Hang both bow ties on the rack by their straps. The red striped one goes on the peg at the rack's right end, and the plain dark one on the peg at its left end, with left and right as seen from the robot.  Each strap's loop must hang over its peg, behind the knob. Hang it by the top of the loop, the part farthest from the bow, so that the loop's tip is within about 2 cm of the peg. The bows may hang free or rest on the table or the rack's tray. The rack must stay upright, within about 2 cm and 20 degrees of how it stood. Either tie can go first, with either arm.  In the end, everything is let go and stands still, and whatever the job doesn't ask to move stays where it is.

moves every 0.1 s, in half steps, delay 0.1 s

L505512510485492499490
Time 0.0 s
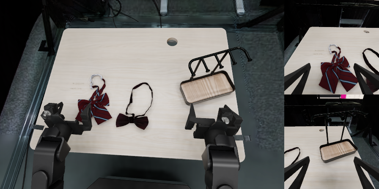C567 R543633298504533594600502495099e547648181 L433639303508538592600498492099e413648188

L512520521473484500490
L528512536474484496484
L537514541474486496490
L523512526484492499495
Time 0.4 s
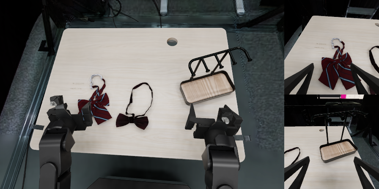C567 R543633298504533594600502495099e547648181 L433644305498556583600498504081e419649194

L522512522486494498495e509496545
L517516518482490498495e505494548
L520510530483492501500
L511498525491496501500
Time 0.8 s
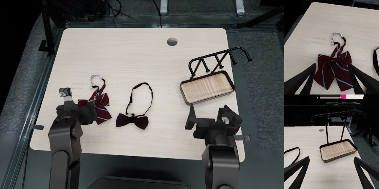C567 R543633298504533594600502495099e547648181 L435649308492567574599498512074e423648202

L516502516494498500500
L515508511490494499500e501494530
L520508517488494498500e500492540
L518500523491498501500
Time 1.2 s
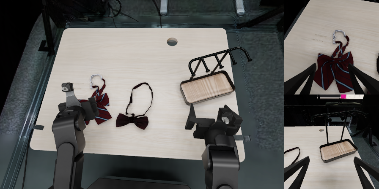C567 R543633298504533594600502495099e547648181 L436651309489573567598498517074e424648208

L506502521491494503500
L508504515493496502500
L513498513
L512496508e496496513
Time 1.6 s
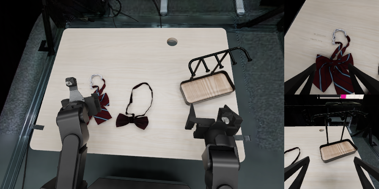C567 R543633298504533594600502495099e547648181 L437652312486577563598501520074e424646213

L510496508e494496511
L508494507
L499492508
L498494506
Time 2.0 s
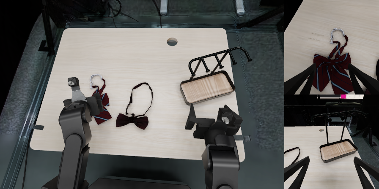C567 R543633298504533594600502495099e547648181 L438652312487577563598500520074e425646214

L497498503
hold
hold
hold
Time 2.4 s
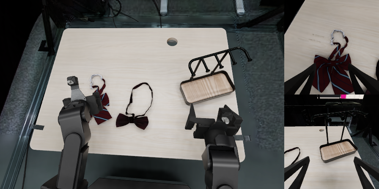C567 R543633298504533594600502495099e547648181 L438651312486577563598501520074e424646214

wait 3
L501506503
L501512503
L500516500
L501516498
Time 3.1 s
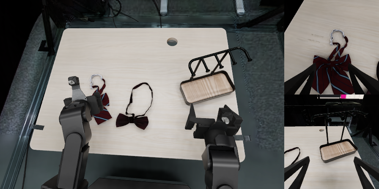C567 R543633298504533594600502495099e547648181 L438652313487576563598501520074e424646214

L499520497e484498499
L499520496e481498500
L495520496
L499520496
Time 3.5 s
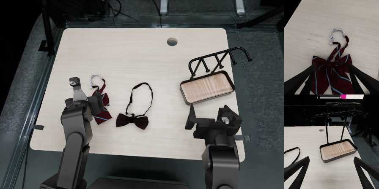C567 R543633298504533594600502495099e547648181 L438655314487576563598501520074e422646215

L502524494
L502524494
L501526492
L501526490e487500494
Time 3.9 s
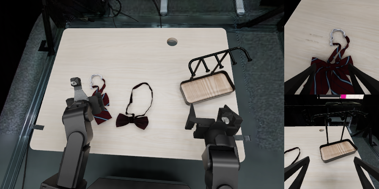C567 R543633298504533594600502495099e547648181 L438656315487575564598501520074e421646215

L499528489e485500493
L497528491
L497528489
L502528488
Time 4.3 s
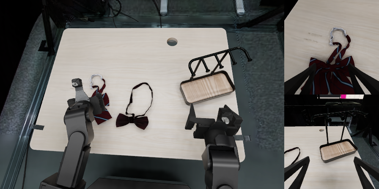C567 R543633298504533594600502495099e547648181 L438659315487575564598500520074e420645215

L500528487
L502528488
L502530488
L502528488e492502491
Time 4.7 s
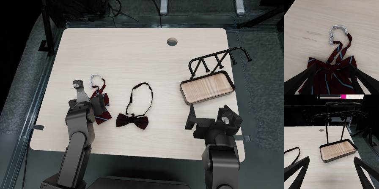C567 R543633298504533594600502495099e547648181 L438661315486575564598501520074e419646214

L502528486e492500493
L500526487
L498530487
L498532487494500500500
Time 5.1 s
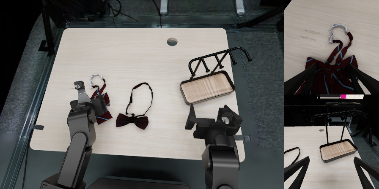C567 R543633298504533594600502495099e547648181 L438663315487575565598500520074e418645214

L497532484492500499500
L500500500500500500500
hold
hold
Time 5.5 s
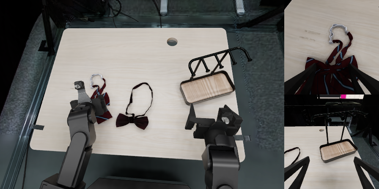C567 R543633298504533594600502495099e547648181 L438663316487574566598499520074e418645214

L499504497
L499506497
L499506497
L496508473494506500500
L495508452489514501500
L490508434494520500500
L493512432497522501500
L496508442499520502500
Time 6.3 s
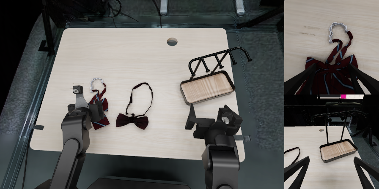C567 R543633298504533594600502495099e547648181 L437663309494577564600500509074e413646209

L502508463498512499500
L500508466498508499500
L503510465498508499500
L502510463498508499500
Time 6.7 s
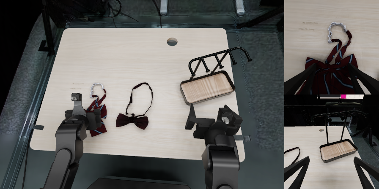C567 R543633298504533594600502495099e547648181 L437663303499576565600501501074e407646204

L502510469498506499500
L502512473498506499500
L502512473496506499500
L501514471496506501500
